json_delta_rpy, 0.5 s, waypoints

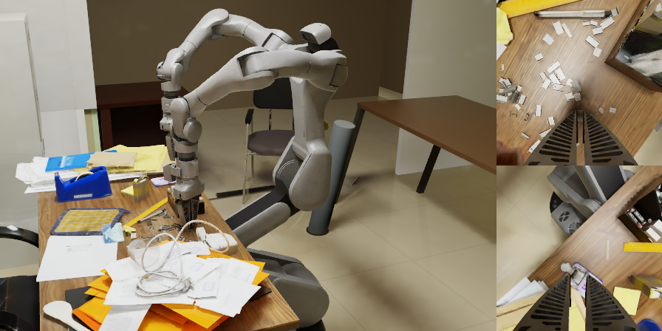R 186 -271 117, 0 -1 -100, 67 74 -1, 26. L 227 154 15, 0 0 -100, -84 -54 0, 10. Base. Camera 559 1747 818, -30 -89 -34, -95 32 0

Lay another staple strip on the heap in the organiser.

{"right": {"position": {"x": 0.0, "y": -0.1, "z": -0.1}, "rotation": {"roll": -0.1, "pitch": 0.0, "yaw": 0.0}, "grip": 0.23}, "left": {"position": {"x": 1.1, "y": -0.7, "z": 17.0}, "rotation": {"roll": -0.1, "pitch": -0.1, "yaw": -0.1}, "grip": 0.07}, "base": {"forward": -0.1, "left": 0.0, "turn_left": 0.0}}
